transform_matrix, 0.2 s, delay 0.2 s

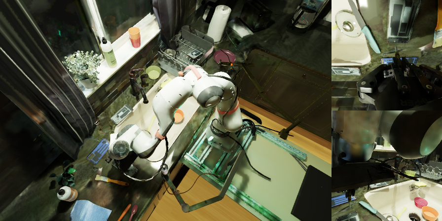R 553 -397 107, 1 -41 -91, 100 3 -1, 19. Camera 652 64 1182, -41 -32 -85, -62 79 0
matrix: -0.031 0.999 0.006 0.553 0.911 0.031 -0.412 -0.397 -0.412 -0.007 -0.911 0.107; gripper: 0.019

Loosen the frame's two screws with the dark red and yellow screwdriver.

matrix: -0.031 0.999 0.006 0.553 0.912 0.031 -0.410 -0.397 -0.410 -0.007 -0.912 0.097; gripper: 0.000
